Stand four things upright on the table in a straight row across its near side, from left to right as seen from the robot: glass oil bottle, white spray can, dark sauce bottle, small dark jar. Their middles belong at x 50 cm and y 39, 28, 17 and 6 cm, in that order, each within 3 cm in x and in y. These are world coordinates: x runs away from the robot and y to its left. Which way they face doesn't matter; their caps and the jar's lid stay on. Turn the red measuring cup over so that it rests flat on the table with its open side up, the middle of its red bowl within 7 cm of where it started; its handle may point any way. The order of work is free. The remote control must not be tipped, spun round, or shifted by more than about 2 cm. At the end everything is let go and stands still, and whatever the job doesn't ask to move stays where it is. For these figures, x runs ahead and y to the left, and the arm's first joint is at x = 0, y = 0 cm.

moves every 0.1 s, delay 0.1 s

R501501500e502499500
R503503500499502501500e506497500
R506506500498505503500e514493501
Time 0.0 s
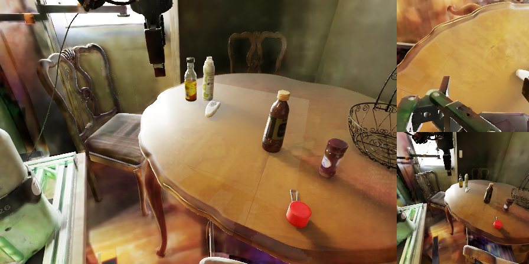C533 R478543370500596529486471595088e372459298

R511510501497508505500e524488501
R517514501496511506500e536483503
R522518502494513508500e547479505
R527524503492516509500e558477509
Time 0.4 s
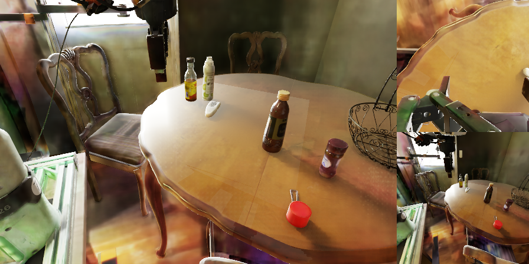C533 R480546369498596527494473596088e377456298

R532530502490518510500e567476515
R536538501488521510500e574477522
R540545499485523510500e580480529
R542552497482524508500e583485537
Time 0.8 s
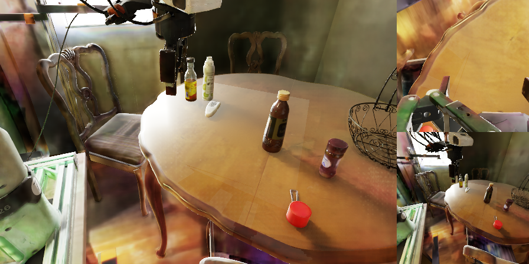C533 R487555369494598519514482597088e392451302

R545558494480525507500e584490546
R547563490477526504500e583497554
R549567485475527501500e581504561
R551569480473526497500e577512568
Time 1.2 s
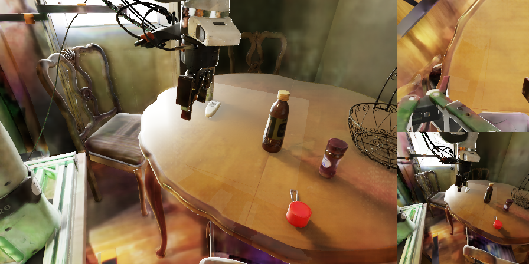C533 R498572365490599502539502592088e413448312

R552569476471525493500e571520573
R553567472471523490500e564528576
R554562469470521486500e555535580
R557555467470519482500e545541582
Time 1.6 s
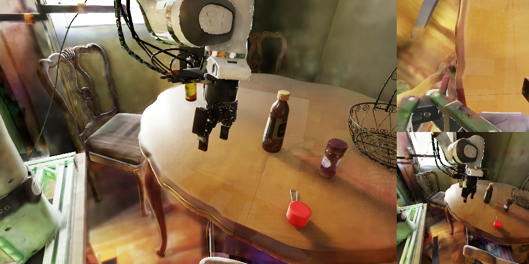C533 R510592357493597477562522576088e432452331

R559547467471516478500e536546582
R561539468472512476500e527550579
R562530470474509474500e519553576
R562521474476506473500e511555571
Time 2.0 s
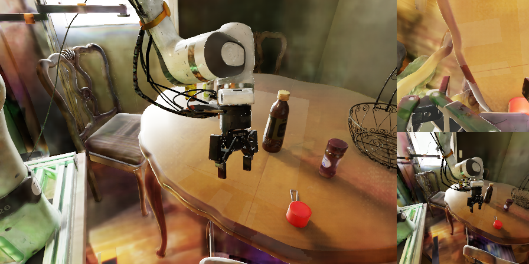C533 R524606347505588452578526557088e442464352

R561513479478503472500e505555565
R558506485480500473500e500554559
R555500490483497474500e496551552
R550496495485496476500e493548545
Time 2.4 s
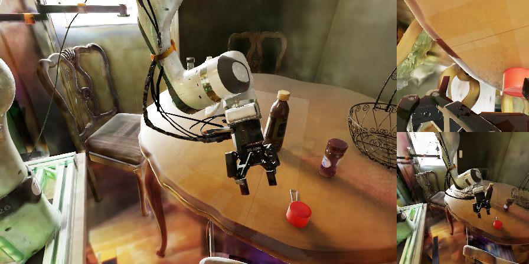C533 R539611341523572435586516549088e444477369

R544493499488495479500e492543538
R538492502490495482500e492537530
R531492503492495486500e493529523
R522493503494496490500e495521516
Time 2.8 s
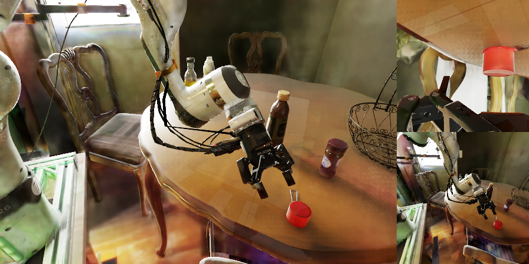C533 R550610340539559429586505551088e443488379

R515494502496497493500e496513510
R510495502498498496500
R507495501499498497500
R505496501
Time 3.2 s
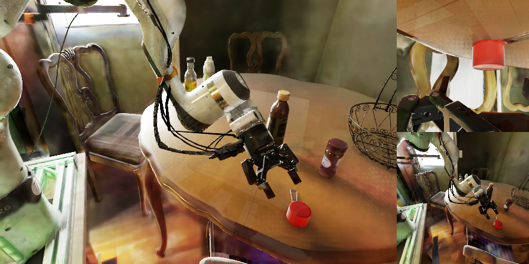C533 R553609340543554428585501552088e442493382

R504496501
R502497501
hold
hold
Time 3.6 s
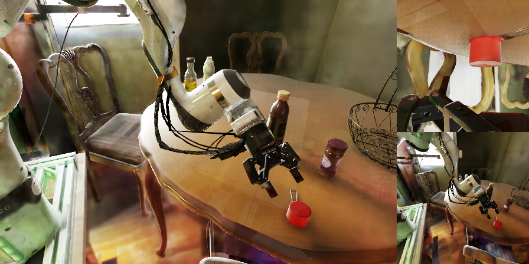C533 R555608341545553428585500553088e441493382

hold
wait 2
R504510496498501499500
R509519492495501498500
R513524488494500497500
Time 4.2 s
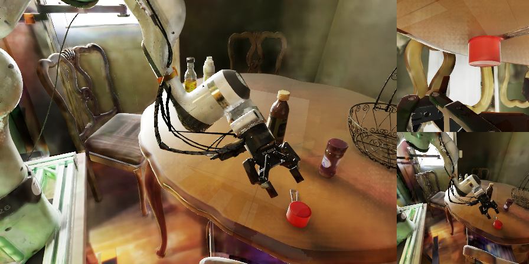C533 R555609340545552428585500553088e441494383

R517528486494500497500
R517527486496500498500
R517525486
R515522487
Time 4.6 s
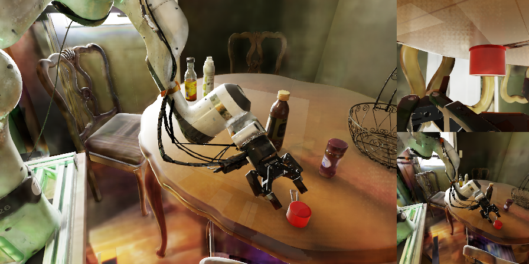C533 R558614336548546425584500554088e443503386

R514520488
R510515492
R507512497
R504510500502501501460
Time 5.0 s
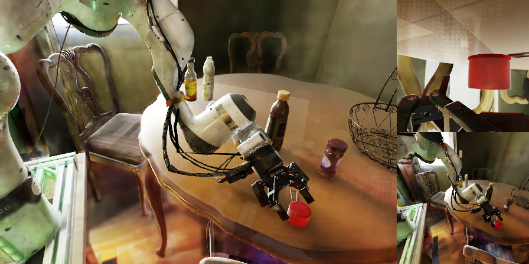C533 R561617332548544424584500554088e446508386

R502508502502501501460
R501508502502501501460
R501508502502501501460
R501507501501501501460
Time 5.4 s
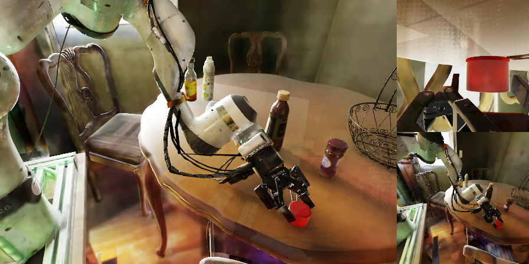C533 R562618332548545425584500554063e447508386

R501505500501501501460
R500493499500501501460
R498484500500501501460
R497472501500501501460
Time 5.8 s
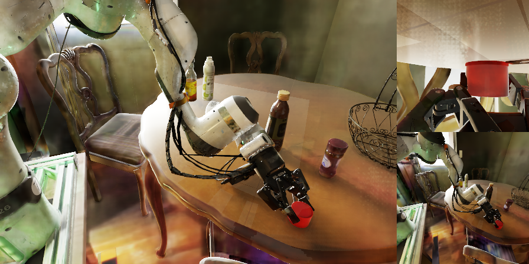C533 R563619332548546425584500553050e448508385

R497461501
R495456499
R491456498
R487467497499501503490
